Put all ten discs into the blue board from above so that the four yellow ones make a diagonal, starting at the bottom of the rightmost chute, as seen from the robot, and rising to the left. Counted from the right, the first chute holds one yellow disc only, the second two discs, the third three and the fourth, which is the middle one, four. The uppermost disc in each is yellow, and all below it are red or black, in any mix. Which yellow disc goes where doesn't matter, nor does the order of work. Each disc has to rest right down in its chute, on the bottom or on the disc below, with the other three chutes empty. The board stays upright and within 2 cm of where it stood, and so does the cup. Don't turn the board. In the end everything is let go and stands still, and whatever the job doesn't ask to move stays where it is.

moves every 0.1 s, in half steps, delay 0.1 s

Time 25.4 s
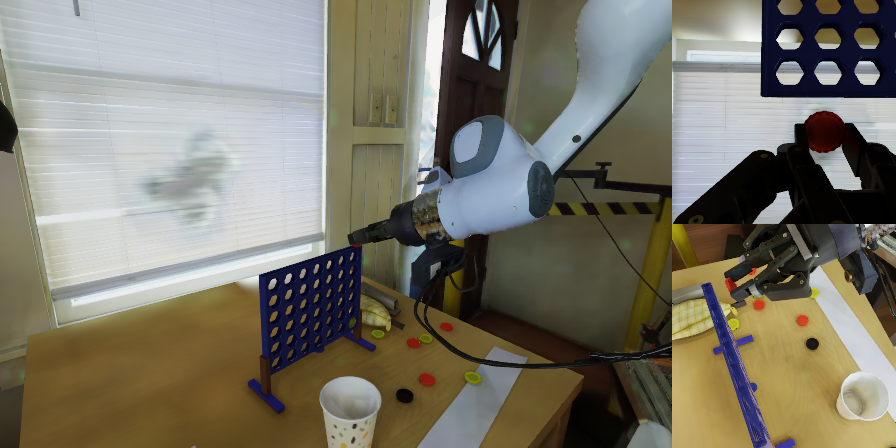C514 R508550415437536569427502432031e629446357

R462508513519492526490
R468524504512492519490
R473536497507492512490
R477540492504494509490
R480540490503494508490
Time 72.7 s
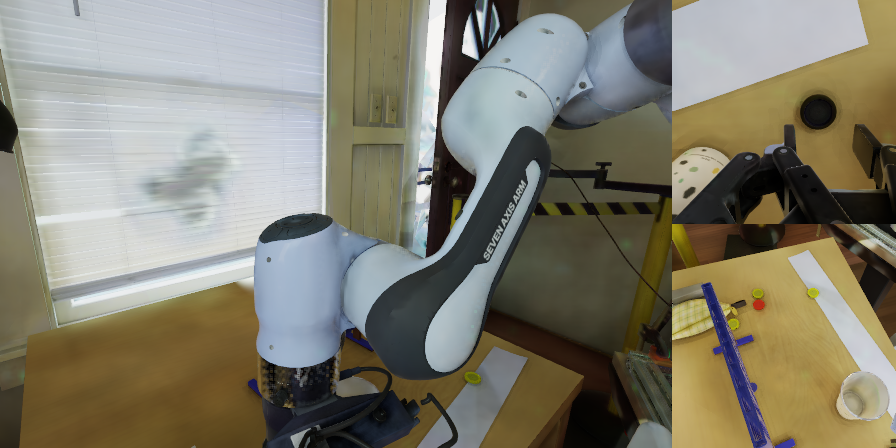C514 R490611326500600500414500449046e583480359

hold
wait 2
R502512499
R500524497
R499534496
R499540496
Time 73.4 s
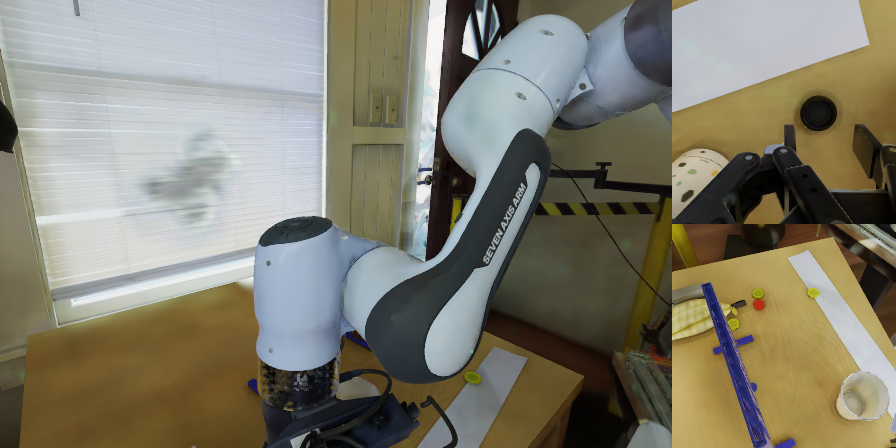C514 R490612326500600500414500449046e582481359

R498536497
R496526498
R494520499
R494518502
R494518502
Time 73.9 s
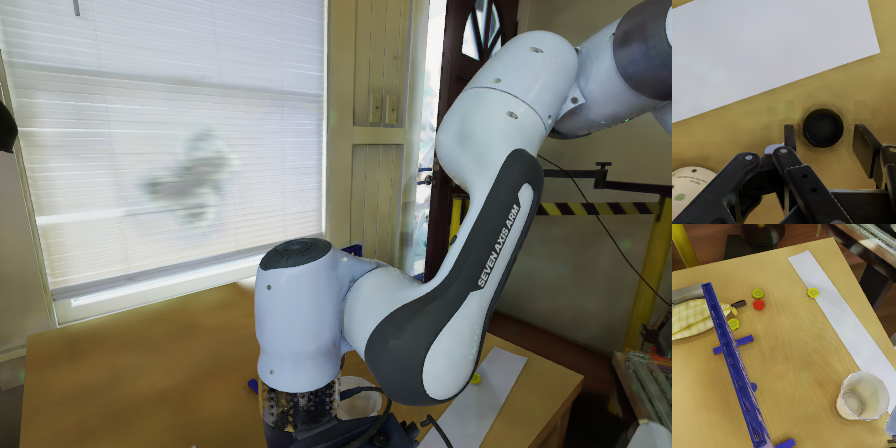C514 R490618325501600499414500449046e580484358

R496518501
R496518501
R496516501
R495512504
R495508504
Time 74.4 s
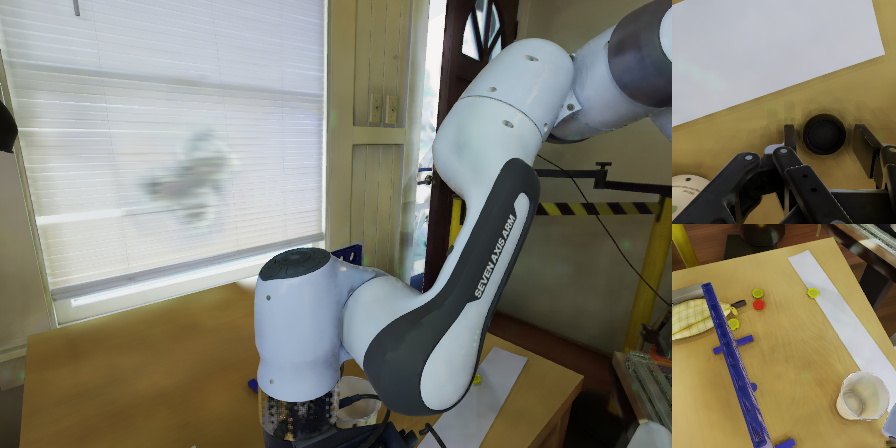C514 R490620325501600498414500449046e579485358

R495504504
R495504504
R497502502
R498504501
hold
